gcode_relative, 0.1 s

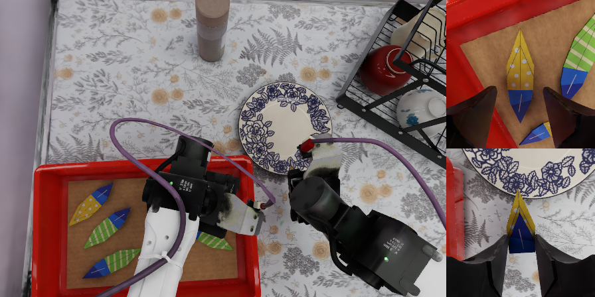R 294 25 95, 48 12 -87, 22 -97 -1, 34. L 275 216 47, -10 -38 -92, -97 26 0, 58. Camera 294 213 723, 13 -5 -99, 2 -100 5

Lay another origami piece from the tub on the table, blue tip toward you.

T1 G91 G1 X25.8 Y12.8 Z-2.9 A0.5 B-0.2 C1.9 S18.3
T2 G91 G1 X-1.5 Y0.1 Z-3.4 A0.0 B0.4 C-0.2 S58.4
